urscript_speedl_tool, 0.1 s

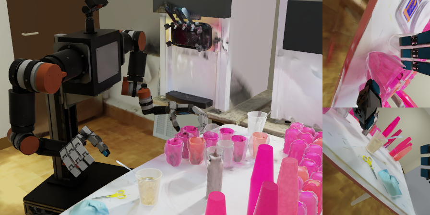R -255 724 1372, 74 62 -27, 35 -2 94, 141, tips -102 -34 150, -163 -199 128, -134 -218 125, -105 -237 123. L 129 764 1773, 2 82 -57, 100 1 5, 77, tips -102 53 142, -120 148 144, -91 162 142, -60 172 138. Camera 862, 0 34 94, 100 0 0

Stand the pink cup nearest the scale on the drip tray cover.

speedl(in_tool([0.000, 0.000, 0.000, 0.00, 0.00, 0.00]), a=5) # right
rq_move(3) # right
set_thumb([0.000, 0.000, 0.000]) # right
set_index([0.000, 0.000, 0.000]) # right
set_middle([0.000, 0.000, 0.000]) # right
set_ring([0.000, 0.000, 0.000]) # right
speedl(in_tool([-0.015, -0.011, 0.048, 0.00, 0.00, 0.00]), a=5) # left
rq_move(115) # left
set_thumb([0.000, 0.000, 0.000]) # left
set_index([0.000, 0.000, 0.000]) # left
set_middle([0.000, 0.000, 0.000]) # left
set_ring([0.000, 0.000, 0.000]) # left
